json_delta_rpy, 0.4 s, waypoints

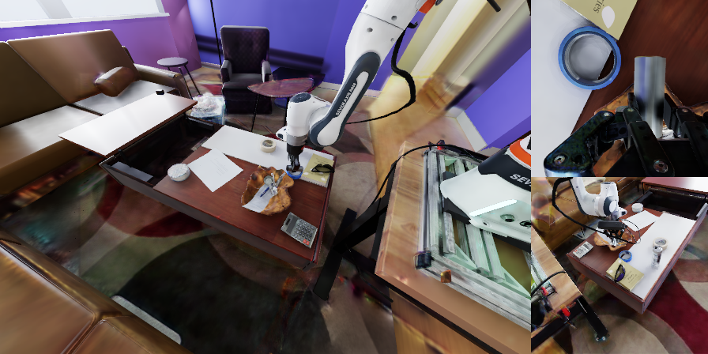R 519 -10 128, -10 -5 -99, -65 76 3, 30. Camera 327 517 686, 37 -54 -76, -80 -60 4

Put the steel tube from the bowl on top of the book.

{"arm": {"position": {"x": -41.6, "y": -157.4, "z": 2.0}, "rotation": {"roll": -2.6, "pitch": 2.3, "yaw": -13.7}, "grip": 0.00}}
